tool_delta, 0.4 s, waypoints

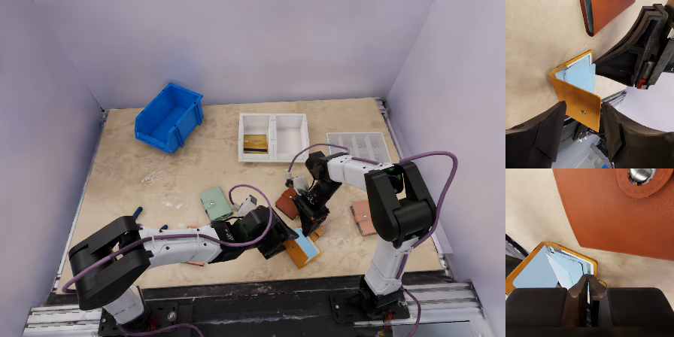R 153 846 313, -42 86 -31, 73 52 45, 0. L 90 799 268, 59 71 39, 59 -70 39, 50. Camera 864, -1 84 54, 100 1 0

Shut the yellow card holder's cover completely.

R500500500 L510497487496500499457
